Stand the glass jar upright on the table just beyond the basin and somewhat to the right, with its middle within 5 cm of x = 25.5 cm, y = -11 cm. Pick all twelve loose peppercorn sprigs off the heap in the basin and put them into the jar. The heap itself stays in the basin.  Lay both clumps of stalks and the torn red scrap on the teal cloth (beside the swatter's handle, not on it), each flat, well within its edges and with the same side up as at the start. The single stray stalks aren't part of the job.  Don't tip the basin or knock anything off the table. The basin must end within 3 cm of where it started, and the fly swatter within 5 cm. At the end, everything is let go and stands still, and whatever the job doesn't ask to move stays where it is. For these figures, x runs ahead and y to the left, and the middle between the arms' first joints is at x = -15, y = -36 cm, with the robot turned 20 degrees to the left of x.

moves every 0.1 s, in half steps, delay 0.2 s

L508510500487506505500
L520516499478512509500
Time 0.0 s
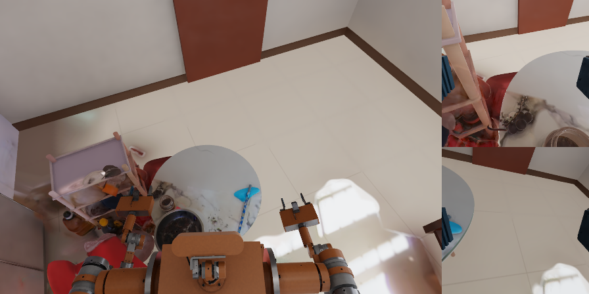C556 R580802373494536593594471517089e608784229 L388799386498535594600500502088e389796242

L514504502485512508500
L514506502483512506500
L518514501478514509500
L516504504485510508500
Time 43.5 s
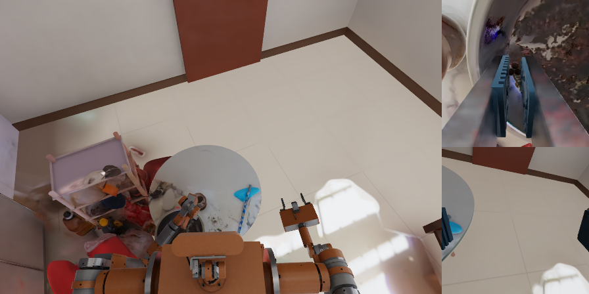C556 R580802373494536593594471517089e608784229 L449836362497600507461506408008e414794296

L534438592494500497500
L532438591494500497500
L518462553
L505488515
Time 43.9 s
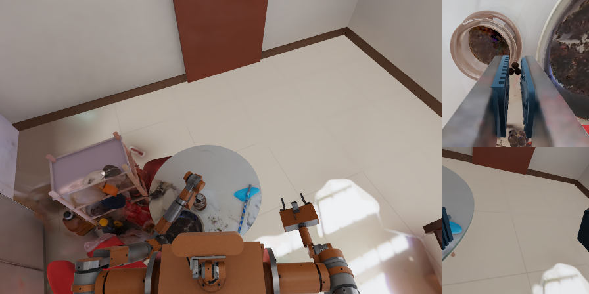C556 R580802373494536593594471517089e608784229 L456823381499600501461501408008e423783316

hold
hold
hold
L501528501e494506495
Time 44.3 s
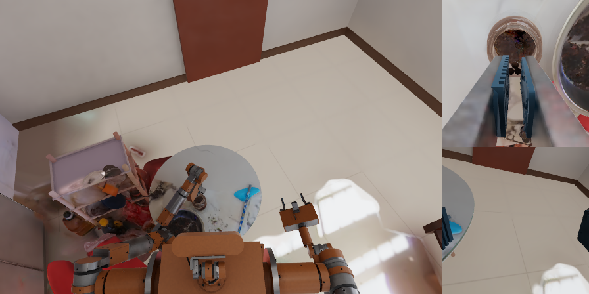C556 R580802373494536593594471517089e608784229 L459819386501600501461501408008e425778322

L506594505e481518485
L501642501e472524477
L494618492e478520479
L494550492e490508490
L498510496
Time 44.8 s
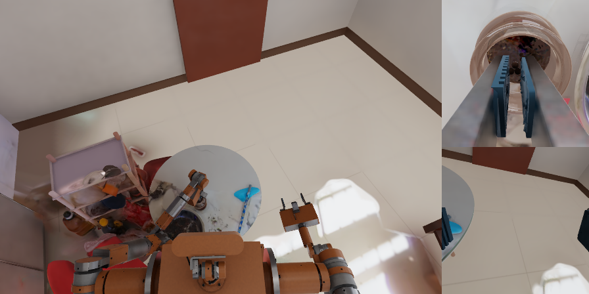C556 R580802373494536593594471517089e608784229 L459840386500600501461501408008e422781319

hold
hold
hold
L500500500499500499512
L500500500499500499512
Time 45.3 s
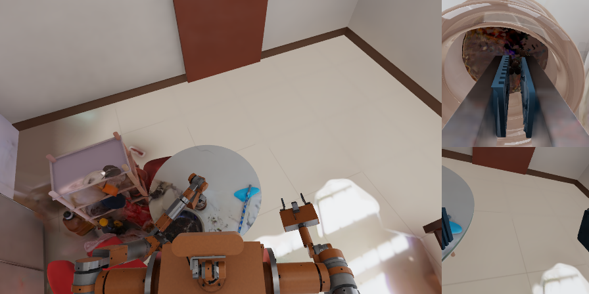C556 R580802373494536593594471517089e608784229 L457845385499600500461499408008e420783318

L499456501500500500506
L500412500
L497428480
L490456455
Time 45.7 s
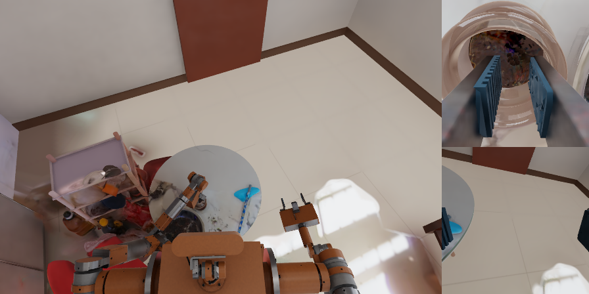C556 R580802373494536593594471517089e608784229 L458838385500600499461499408019e420782318

L487466444
L486466445
L492482471
L501498493
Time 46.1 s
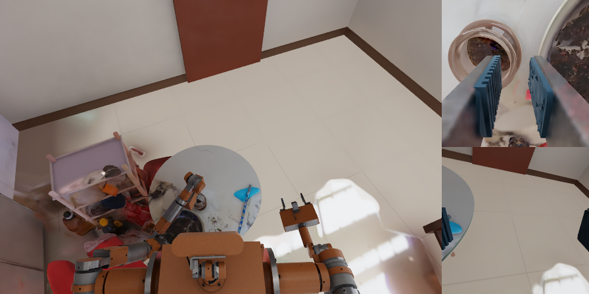C556 R580802373494536593594471517089e608784229 L457826376501600500461501408019e421784315

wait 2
L499502499e499500499
L499504499500494500500e498502496
L497506497500490500500e498504493
L496510493501486501500e495506490
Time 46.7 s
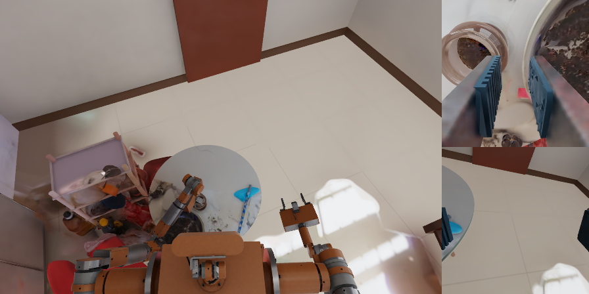C556 R580802373494536593594471517089e608784229 L456825373501600500462500408019e421786312

L495514490501482501500e494508486
L494516489501478501500e495510485
L493518487501474501500e494512480
L491522483501472501500e492512479
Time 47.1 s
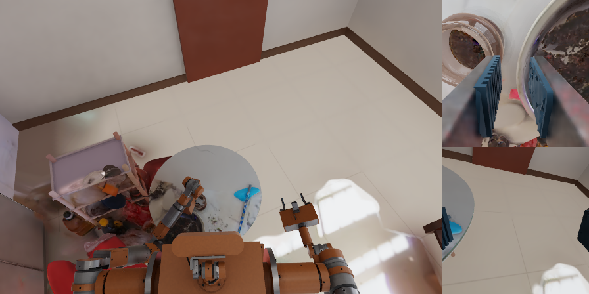C556 R580802373494536593594471517089e608784229 L455827372499600501474501404019e420787310

L490524482501468501500e491514475
L491524480501464501500e492514473
L491524478503462500500e491514472
L489526476503462500500e489516468
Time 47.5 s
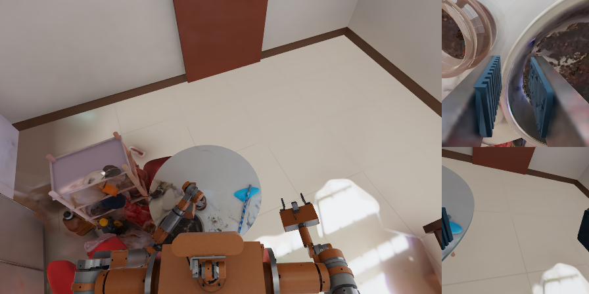C556 R580802373494536593594471517089e608784229 L453832369498600502498502400019e418790305

L488528475503458500500e489516468
L489528473504456501500e489516465
L489530471504456501500e488514464
L489528468503454500500e488514461
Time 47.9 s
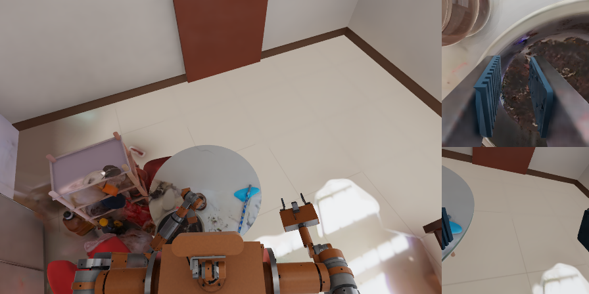C556 R580802373494536593594471517089e608784229 L450837364496600504530505405019e416793299

L488528466503452500500e488514461
L489528468504452498500e487514458
L489528465504452498500e486512457
L490526463506452500500e486512457
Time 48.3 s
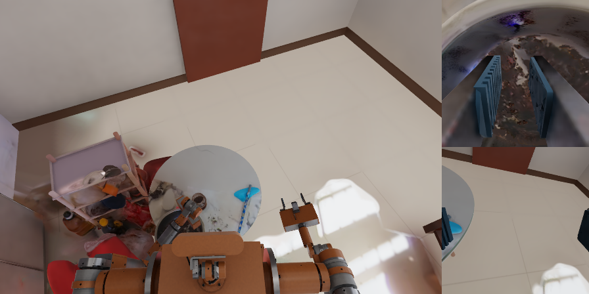C556 R580802373494536593594471517089e608784229 L448843358494600506563508422019e414796290

L489524462507452498500e486510454
L489524462506452497500e486510454
L489524462506452497500e489508456
L493520463506454497500e487506458
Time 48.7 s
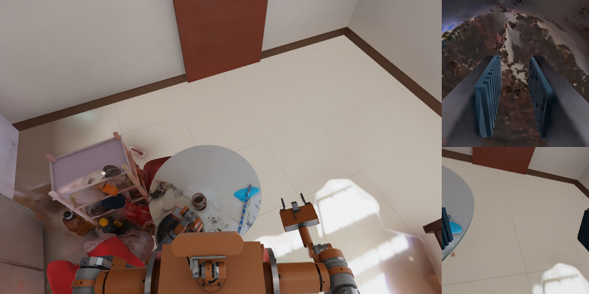C556 R580802373494536593594471517089e608784229 L445848351493599508587510452019e411798281

L493520461504454496500e487506458
L490518463504454496500e487504458
L492516465506456497500e489504459
L495514465506460497500e488502461
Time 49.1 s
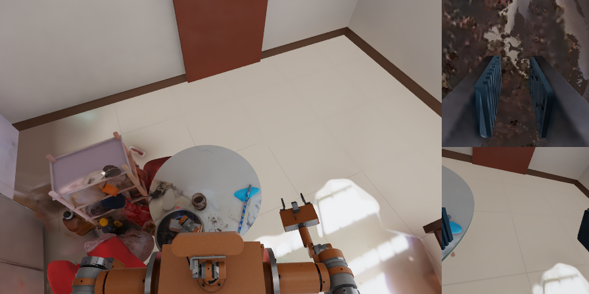C556 R580802373494536593594471517089e608784229 L444852343492599510599509488019e409800272

L495512465504462496500e488502461
L495512468505462494500e489500462
L495512468504464496500e490500463
L495510468504468496500e491498469
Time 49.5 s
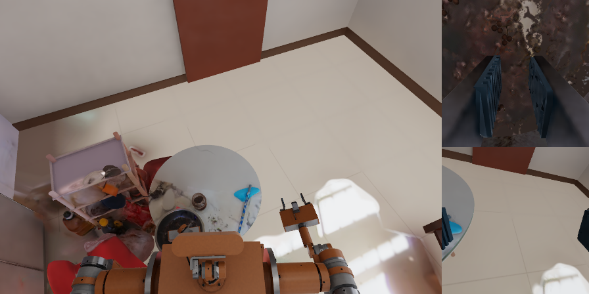C556 R580802373494536593594471517089e608784229 L442855336491599512598506521019e406800264

L498506473504470496500e491498472
L496506475501472496500e494498475
L498506479501476496500e494498478
L498506482503480497500e494498480
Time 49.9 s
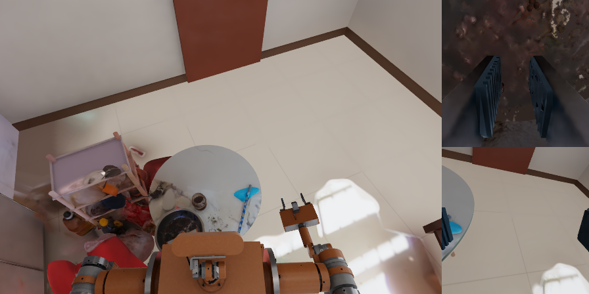C556 R580802373494536593594471517089e608784229 L441857330491599513589502545019e404800257

L498504484503484497500e495498482
L498502487501486499500e497498486
L498502490501490499500e497498492
L500502494e497500494
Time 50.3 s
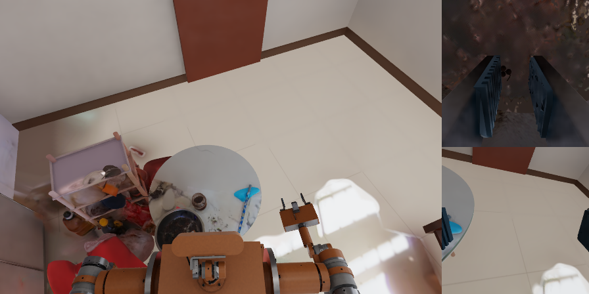C556 R580802373494536593594471517089e608784229 L441858326492599513582499558019e403800253

Le499500499
hold
hold
hold
